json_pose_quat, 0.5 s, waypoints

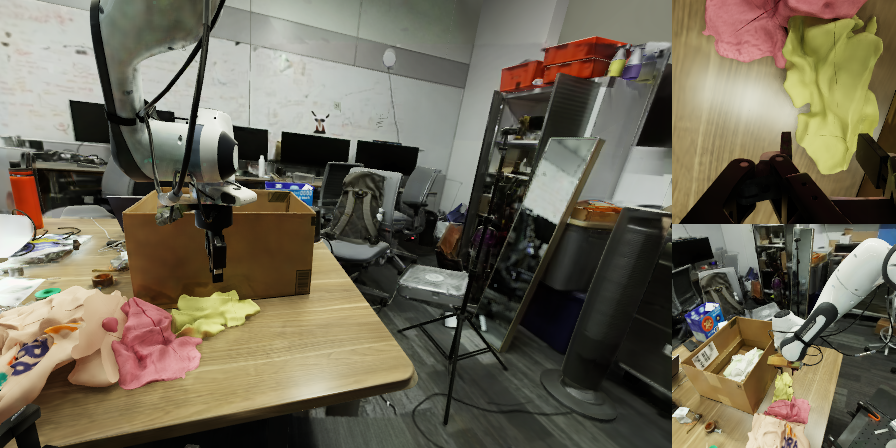R 538 70 147, -1 -1 -100, 78 62 -1, 48. Camera 3 -260 450, 96 12 -27, 15 -99 9
{"arm": {"position": [0.538, 0.070, 0.147], "rotation": [0.003, -0.435, -0.900, 0.005], "gripper": 0.048}}

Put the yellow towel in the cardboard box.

{"arm": {"position": [0.550, 0.071, 0.147], "rotation": [0.000, -0.437, -0.900, -0.001], "gripper": 0.049}}
